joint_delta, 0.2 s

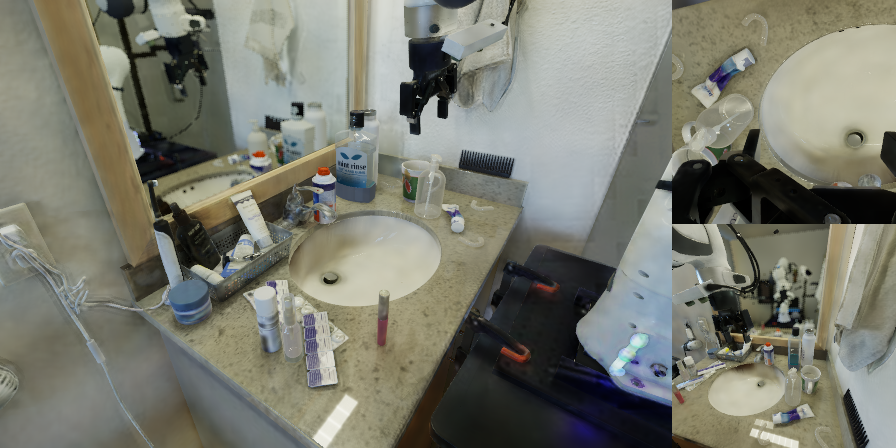R joints -6 -21 0 -141 -12 119 7, 418 -81 300, -4 -17 -98, 14 97 -18, 88. Camera 108 587 489, 55 -66 -50, -77 -64 -1

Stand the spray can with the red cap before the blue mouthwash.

R499526503520503506520500
